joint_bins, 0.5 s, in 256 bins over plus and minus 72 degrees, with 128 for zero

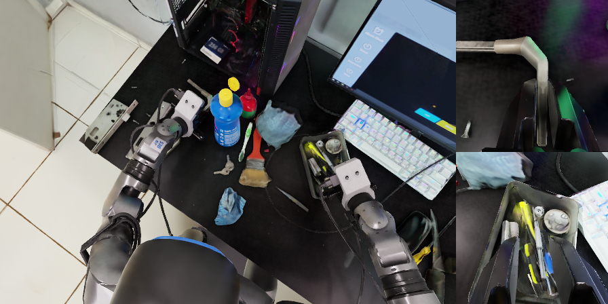R joints -4 -81 11 -18 59 17 10, 293 -229 96, 71 33 -63, 55 -81 19, 24. L joints -45 31 -20 22 -24 38 -12, 410 108 17, 70 -37 -60, -48 -87 -2, 8. Camera 122 -30 753, 25 7 -97, 19 -98 -2

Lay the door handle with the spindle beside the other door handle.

152 115 120 125 127 114 146 72 159 153 139 70 113 145 122 0
